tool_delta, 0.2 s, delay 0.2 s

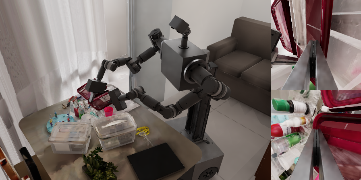R -336 1060 1414, -37 85 -38, 59 53 60, 0. L -194 1068 1402, -57 60 56, 43 80 -42, 0. Camera 1120, 0 56 83, 100 0 0

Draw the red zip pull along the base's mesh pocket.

R501539479500500500500 L499503501497500498500
